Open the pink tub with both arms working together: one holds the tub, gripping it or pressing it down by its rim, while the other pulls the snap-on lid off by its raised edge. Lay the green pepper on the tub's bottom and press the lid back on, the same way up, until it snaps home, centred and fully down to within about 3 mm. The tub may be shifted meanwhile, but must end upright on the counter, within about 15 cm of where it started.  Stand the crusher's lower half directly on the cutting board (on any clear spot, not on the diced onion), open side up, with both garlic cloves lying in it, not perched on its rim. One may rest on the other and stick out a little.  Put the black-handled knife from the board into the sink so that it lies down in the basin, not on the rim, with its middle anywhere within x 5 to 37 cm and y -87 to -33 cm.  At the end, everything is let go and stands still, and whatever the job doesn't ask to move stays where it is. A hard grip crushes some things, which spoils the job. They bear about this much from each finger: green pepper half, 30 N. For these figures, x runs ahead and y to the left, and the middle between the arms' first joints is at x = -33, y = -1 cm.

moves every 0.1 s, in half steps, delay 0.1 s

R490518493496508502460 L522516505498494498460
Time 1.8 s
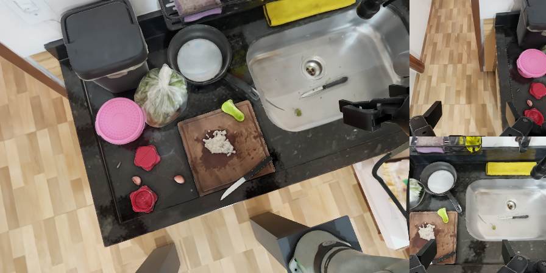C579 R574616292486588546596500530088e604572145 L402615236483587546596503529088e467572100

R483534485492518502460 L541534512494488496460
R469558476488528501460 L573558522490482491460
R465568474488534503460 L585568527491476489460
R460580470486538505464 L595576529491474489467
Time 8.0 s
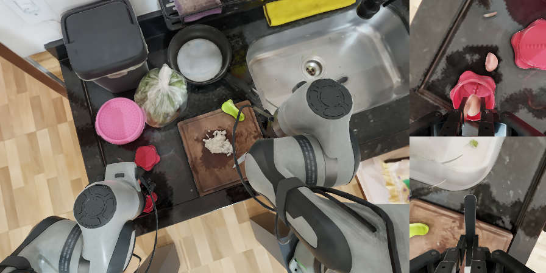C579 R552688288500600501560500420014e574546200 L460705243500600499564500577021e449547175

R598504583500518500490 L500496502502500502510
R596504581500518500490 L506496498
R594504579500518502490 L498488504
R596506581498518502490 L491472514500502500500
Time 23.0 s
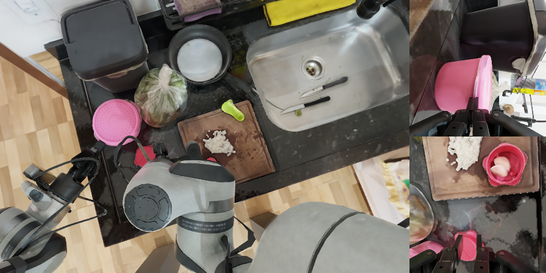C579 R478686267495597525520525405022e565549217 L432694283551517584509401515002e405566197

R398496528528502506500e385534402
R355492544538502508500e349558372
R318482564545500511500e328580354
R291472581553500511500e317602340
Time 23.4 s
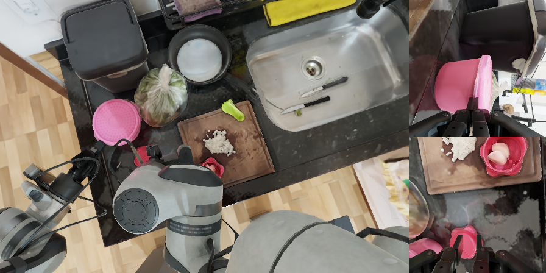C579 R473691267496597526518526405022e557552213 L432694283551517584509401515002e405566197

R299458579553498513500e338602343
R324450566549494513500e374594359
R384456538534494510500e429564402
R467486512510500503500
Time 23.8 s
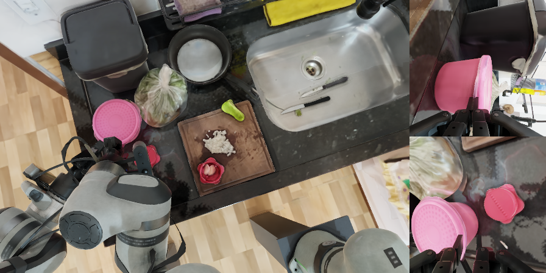C579 R445687276490587548518549415022e535564197 L432694283551517584509401515002e405566197

R523506515
R503490510
R499502490
R500506492
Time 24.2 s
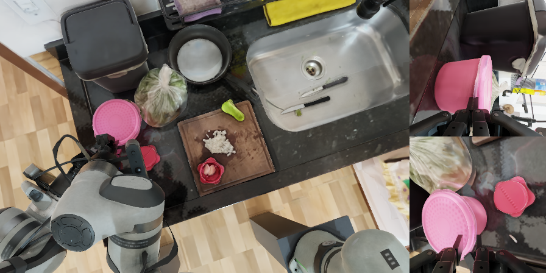C579 R444687277490587549517550415022e533566194 L432694283551517584509401515002e405566197

R502500506
R500496506
hold
R500500496
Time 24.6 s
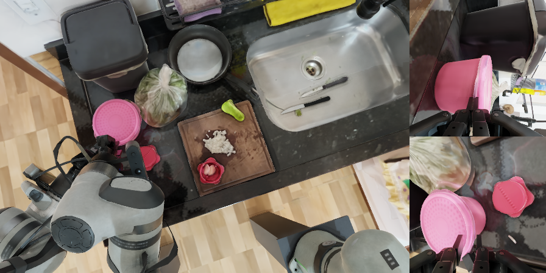C579 R444687278490586549517550415022e533567193 L432694283551517584509401515002e405566197

hold
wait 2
R502510508500500500494
R503520518500502500494
R501522520
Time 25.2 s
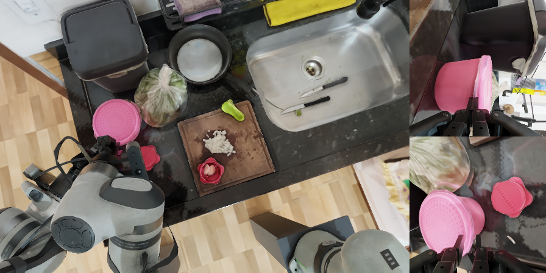C579 R445688279491587549516550415016e532567193 L432694283551517584509401515002e405566197

R495514514e479524481
R494508506e483522473
R496506504
R498508508
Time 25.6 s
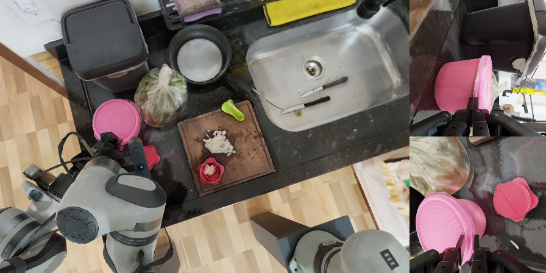C579 R445691281491587549516550415016e529570192 L432694283551517584509401515002e405566197

R499506514
R496506506500498500484e489518483
R496502502500498500484e489518475
R496500500502500500488
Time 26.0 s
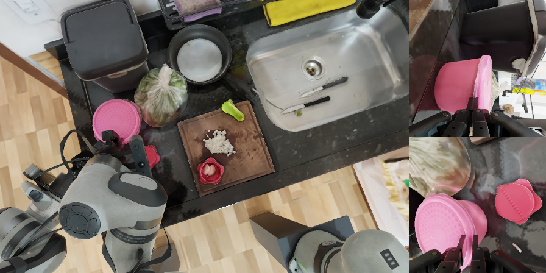C579 R445691282490587549517550415009e528572191 L432694283551517584509401514002e405566197

R500504500502502500491
R502504502500500500492
R502504500500500500492
hold
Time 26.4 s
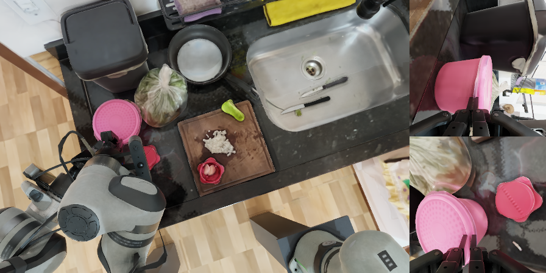C579 R445691282490586549517550415008e528573188 L432694283551517584509401514002e405566197

hold
R502490504
R500478508
R499466512e506494492
R497458516e509494490
R495468514
R496490502
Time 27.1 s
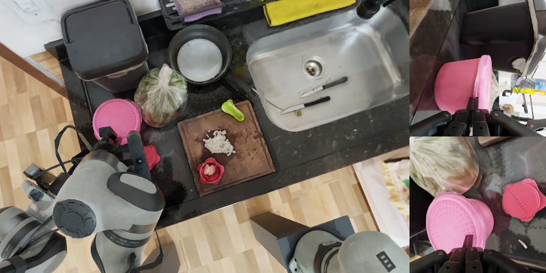C579 R445686284491587549516550415000e529572188 L432694283551517584509401515002e405566197

R496498498
R500500500
R500500500
hold
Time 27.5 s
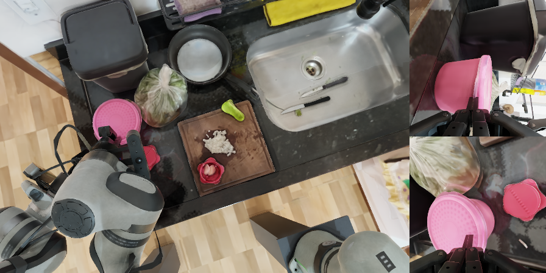C579 R445686284491587549517550415000e529572187 L432694283551517584509401515002e405566197

hold
hold
hold
R499498484500500500522
R502500470500500500522
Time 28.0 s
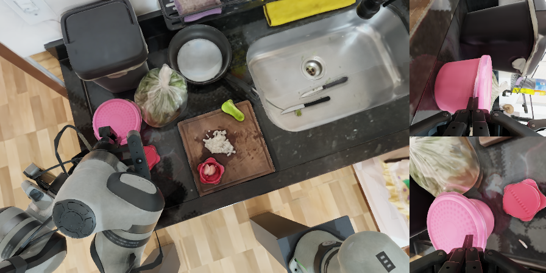C579 R445686284490587549517550415003e529572186 L432694283551517584509401515002e405566197

R506502462500500500518
R508502470500500500510
R505498488
Re500502492
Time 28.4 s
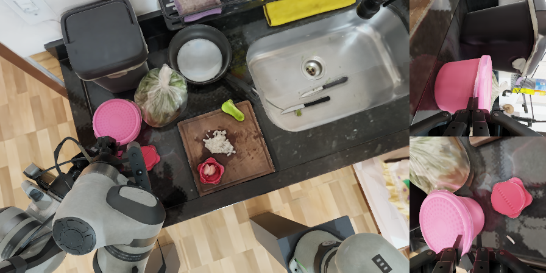C579 R445687278490586549517550415022e531572183 L432694283551517584509401515002e405566197

Re498504494
hold
hold
hold
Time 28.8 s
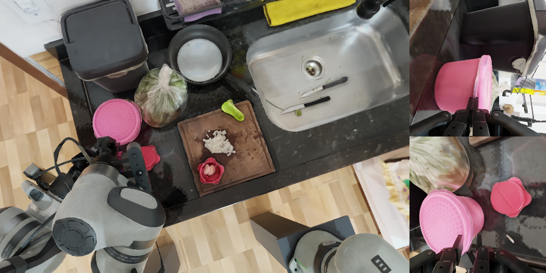C579 R445686278490586549517550415022e530573182 L432694283551517584509401515002e405566197

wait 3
R497512510500506498493
R495522522500510498494
R491524524500508500500
R491518516
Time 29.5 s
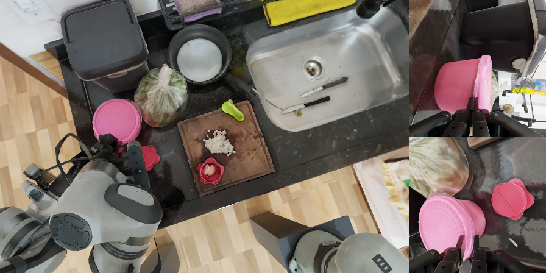C579 R445690281494586550513550414016e528575183 L432694283551517584509401515002e405566197

R496508506
R496508506e490514493
R496510506e488518493
R494510508
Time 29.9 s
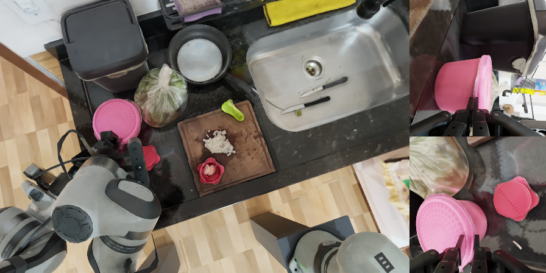C579 R445691282493587549513550414016e526576184 L432694283551517584509401515002e405566197

R496504504502502500484
R498500502500502500484
R498502502500500500486
R500504502500500500491
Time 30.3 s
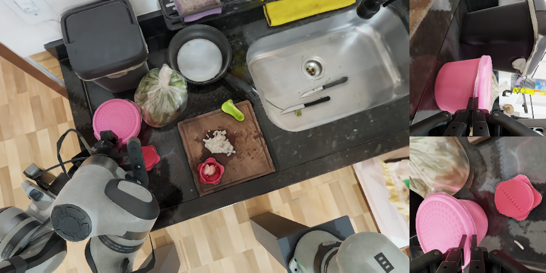C579 R444691283494587550513550414009e525578183 L432694283551517584509401515002e405566197

R500504502500500500491
R500504502500500500491
R500504502
R500504502
R500492506
R499480510
R499468514
R499460516
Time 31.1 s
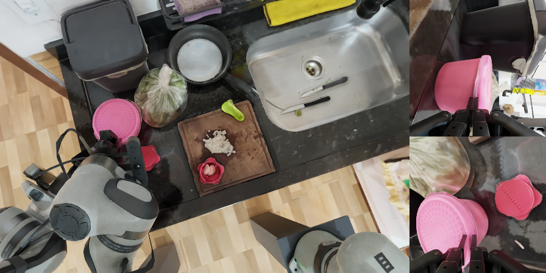C579 R444691283494587549513550414009e526578183 L432694283551517584509401515002e405566197

R499468514
R504488508 L502502496
R500502496
hold
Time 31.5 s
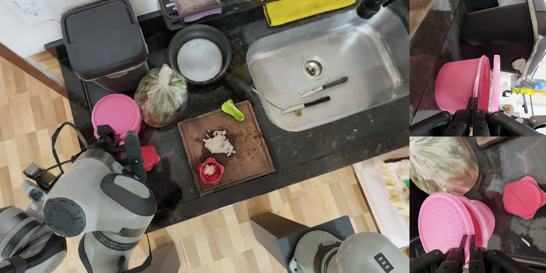C579 R444686284494587549513550414007e527576184 L432694283551517584509401515002e405566197

R500496502
hold
hold
hold
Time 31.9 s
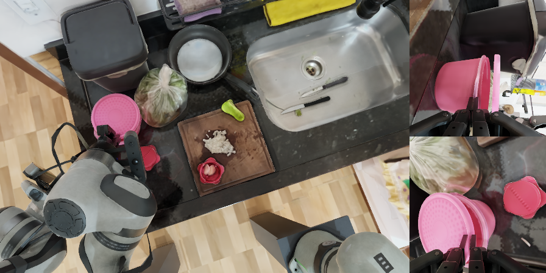C579 R444686285493587550513550414007e527576183 L432694283551517584509401515002e405566197

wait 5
R512472493 L502500498500500500514
R527444487 L502500496500500500514
R551428485 L502500498500500500512
R567432492496502500493 L502492504
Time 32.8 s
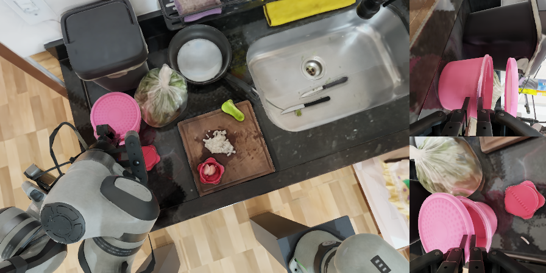C579 R447679283493587550512550414007e532571182 L432695283551519584510402516015e405566197

R594452507494502500493 L489482481500500500500
R613464514490504499493 L476474457496500502500
R627480521488504499493 L481444445477504517500
R623482523490502499493 L495422452458508532500
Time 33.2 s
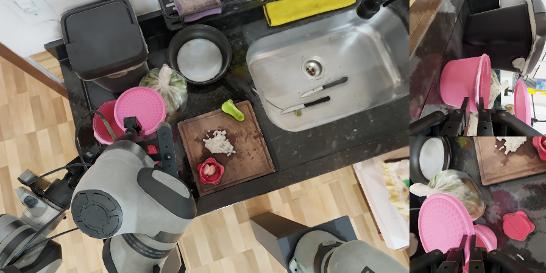C579 R471669286496590544510544411007e549558183 L428691275550525583514403521016e415559188

R621484523490502499493 L534412470448510539520
R621482523490502499493 L559426475448508539520
R621482523490502499493 L589466485448508537518
R621484523490504501493 L608478498448506537508
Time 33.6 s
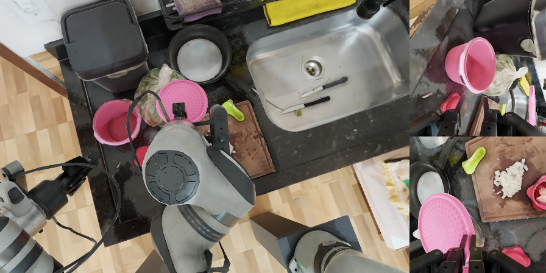C579 R494667291498593537508537408007e561551185 L436678270543562565539422549032e444545167

R621484523490504501493 L628492507450506535500
R621484523490502499493e512510457 L625496513450506537500
R621482525492504500493e497516454 L637498528450508539500
R621482527494506502493 L640502536452508539500e513506547
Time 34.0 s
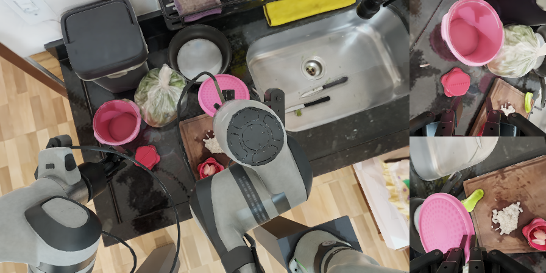C579 R524664297500596529505529404007e568551180 L459676271530588538557452567036e455546161

R567490514 L624502537460506536500e503506554
R567494516498504502493e489508487 L630508545468504532500e471506583
R536492510e477514481 L600506540479500523500e464506572
R581490518500504500493 L596508541485500517500e433510590
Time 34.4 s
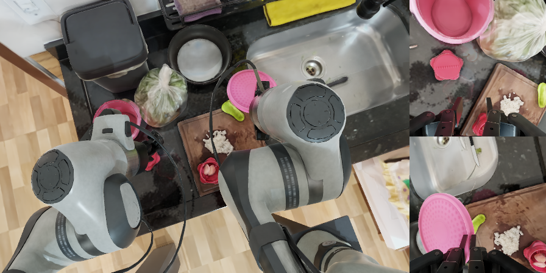C579 R538664299500596527501527404007e567552177 L475677276519596522564471571036e454546168

R541492510 L574506538491500512500
R579492518498504502493e486504501 L576510546491500510500e416530604
R543492512e482506499 L552512535494500508500
R577490520498504500493 L571516548489500509500
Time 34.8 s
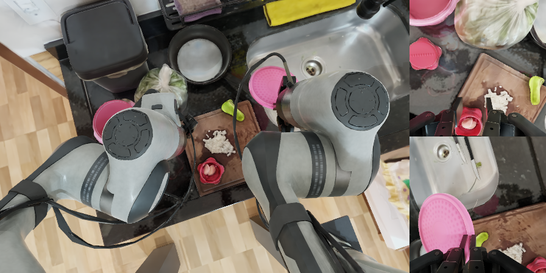C579 R554663302501597525498525403007e565553177 L493679284512598514567482572036e443552189

R595490523498506500493 L589520561487500511500
R631490529496508500493 L616522574485502513500
R628492531496508502493 L602534578485502513500
R616490532498506502493e491488554 L592538575487500513500
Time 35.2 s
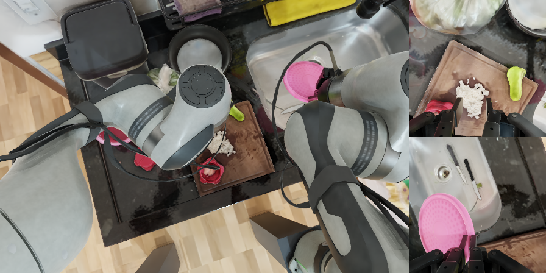C579 R577662307502597522492522403007e563551183 L514685297505600504569494572036e443567211

R605490528498506500493e489492551 L585560563491500510500e574596580
R591490525498506500493 L573574554498500506500
R553492519 L542564534
R535494512 L521546523
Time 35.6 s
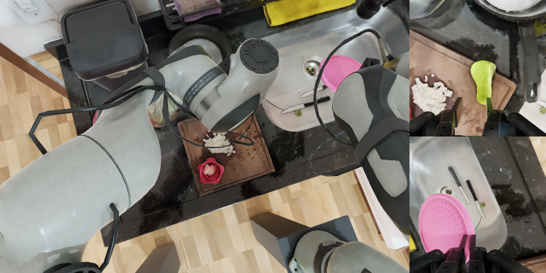C579 R596661311503598520488520403007e563549191 L530700306500600499570500572036e454583225

R512494507 L503514512
R504494506e490502503 L502500506
R500494506e490502503 L500494502
R500494506 L498496502
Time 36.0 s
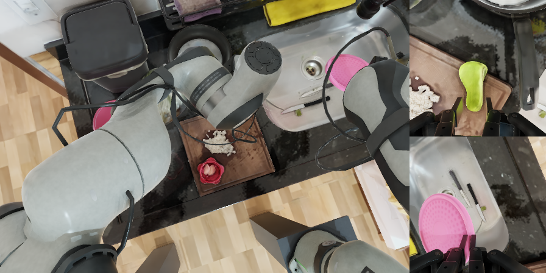C579 R598661311503598520488520403007e564549193 L530702308501600500570500572036e456587227

R500494504 L498496502
R500494504
R500496502
hold
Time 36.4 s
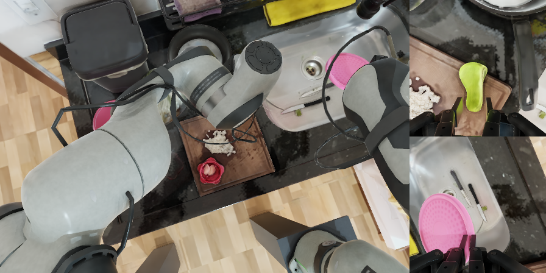C579 R598661312503598521488521403007e564549193 L530702308500600500569500572036e456587227

hold
hold
L502522496
L505544490
L506546494
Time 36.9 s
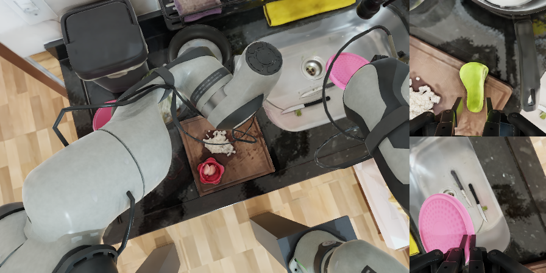C579 R598661312503598521488521403007e563549193 L530705307499600500569501572036e457588227

L504528500
L500502506500500500490
L500498502500502500490
L500500500498502500493
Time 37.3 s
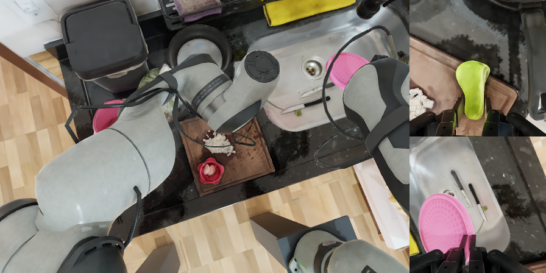C579 R598661312503598521488521403007e563549193 L531709307500600500569500572030e457590228

L500502500
hold
L504502500
L502476500
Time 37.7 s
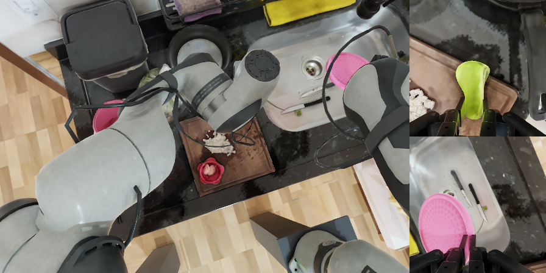C579 R598661312503598521488521403007e563549193 L531709307500600500570501572027e457589228

L498452500
L484428495
L475426489
L475446487
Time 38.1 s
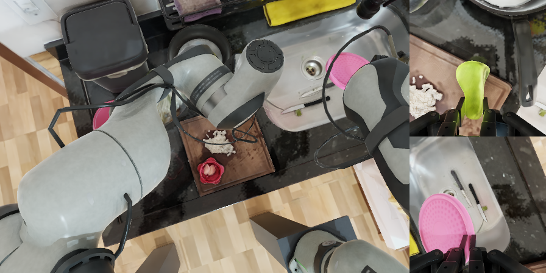C579 R598661312503598521488521403007e563549193 L529696307500600500570500572027e455584225

L477460489
L488484493e499480486
L496494496e505488490
hold
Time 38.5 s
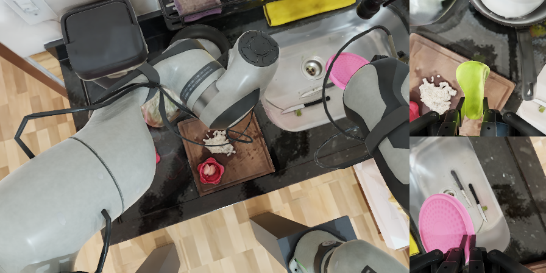C579 R598661312503598521488521403007e563549193 L526691305500600499570501572027e453579223

hold
hold
hold
hold
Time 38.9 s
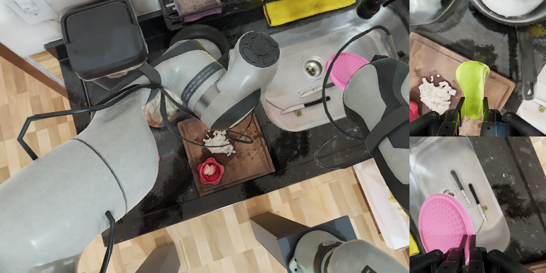C579 R598661312503598521488521403007e563549193 L526691305500600499570501571027e453578222

hold
L477484487500492500500
L453468475500486498500
L418454463500478496500
L402454459500472494500
L390470458498464492500
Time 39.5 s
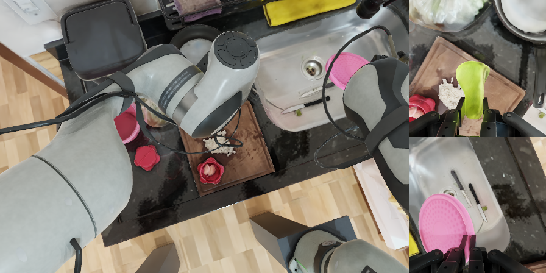C579 R598661312503598521488521403007e563549193 L511683300502600499557500582027e446568213

L388478462498456492500
L386490468498456492500
L387496472498458492500
L387500478498458492500e493468444
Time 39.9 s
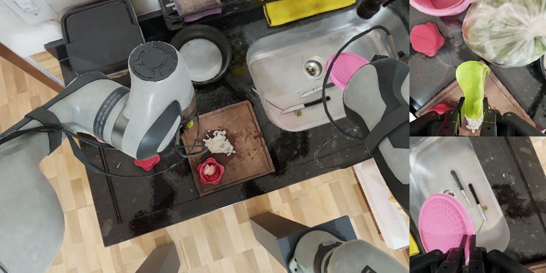C579 R598661312503598521488521403007e563549193 L489680294507600499531498595027e440557200

L385502482498458492500e497474452
L386504496500460494500
L385510508498460494500
L396516526498464494500
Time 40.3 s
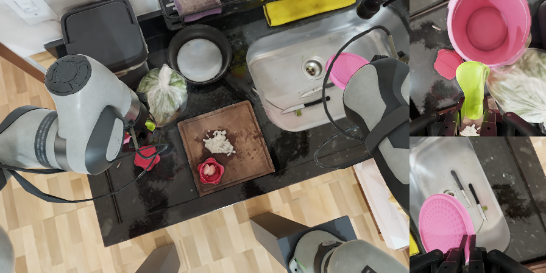C579 R598661312503598521488521403007e563549193 L464681292512599502499499600027e437553192

L408516535498470494500
L442514535500480496500
L463510526500488496500
L489504511
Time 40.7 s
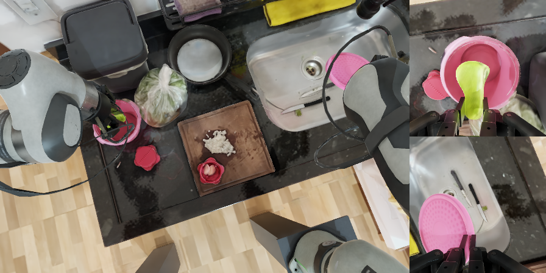C579 R598661312503598521488521403007e563549193 L446684298515599504478500598027e431555195

L498500504
hold
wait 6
R484500497 L500524502
R468502494500498500493 L500546504
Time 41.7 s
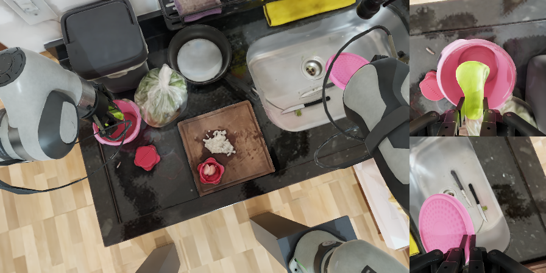C579 R597661312503598521489521403007e563549193 L445684299516599504477500597027e430556196

R445504489502494500493 L498564506
R437504485504492500493 L498564506
R427504484504492500493 L498562504
R421506484504492500493 L498564504
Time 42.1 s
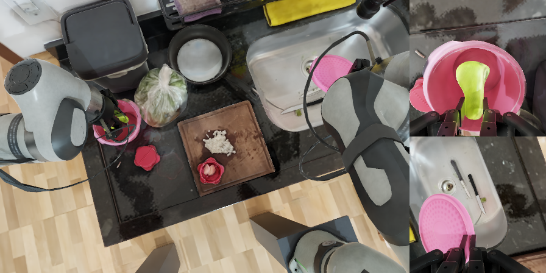C579 R584662309502597523494523403007e560551186 L445698299516599504477500597027e426561203

R417506483504492500493e476520461 L498558504
R419506484506492500493e476522461 L498548504
R421506482504492500493 L498532502
R417506481504492502493 L498526502
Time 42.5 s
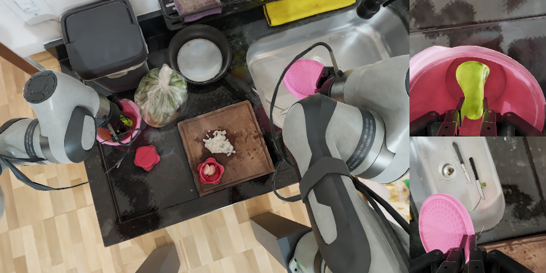C579 R567663305500596526501526404007e558555179 L445708299516599504477500597027e424566208

R419506484504492502493 L498512502500498502507
R419506484504492500493 L498504502500498502507
R419506484504492500493e487518473 L500500502500500502506
R419506486506492500493e485518477
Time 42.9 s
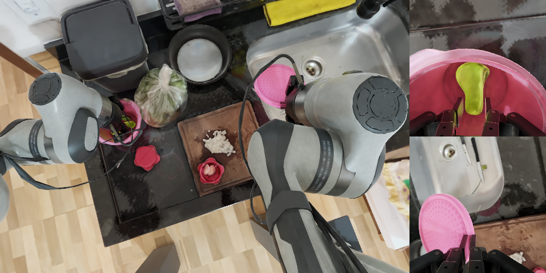C579 R552664302498596528506528404007e558557174 L445710299516599504477500597034e424567209

R427504488504492500493 L498470500
R431504488504494500493 L498438500
R444502491502496502493 L500406498
R454504491502496500493 L500402494
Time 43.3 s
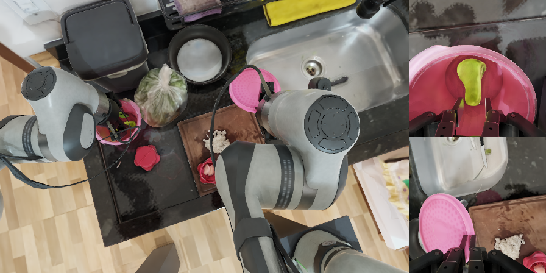C579 R536665299496595532512532406007e556559170 L445699300515599504476500597034e426563205

R472502496 L500426494
R478502499 L500444496
R490502499 L502474498
R496500502 L500492498
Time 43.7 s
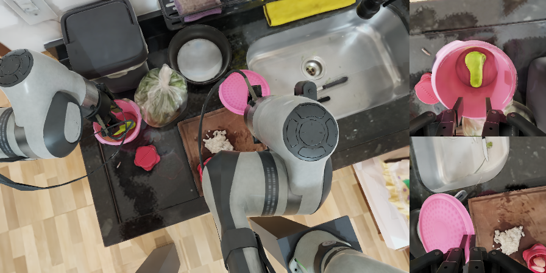C579 R532666298497595532513532406007e556560169 L445686300515599504477500597034e429557198

L500504498
R496498502
R496498500
R496500500
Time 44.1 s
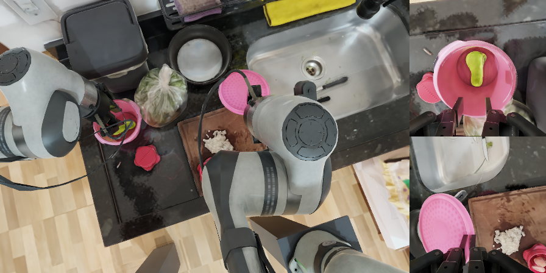C579 R532666298496595532513532406007e556560169 L445686300515599503477500597034e429557197

hold
hold
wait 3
L479476489
L457454480
